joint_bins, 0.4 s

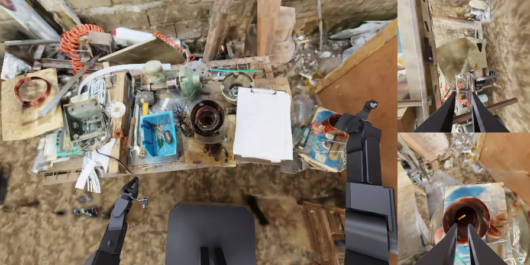R joints -55 32 28 -35 -42 -14 50, 646 -510 147, 53 -26 -81, -43 -90 0, 14. L joints -4 -38 -26 50 -47 31 19, 356 423 -76, 91 -22 -34, -33 9 -94, 21. Camera 374 99 885, 25 1 -97, 4 -100 0

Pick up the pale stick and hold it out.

130 129 128 123 128 127 128 35 125 126 128 133 128 127 126 58
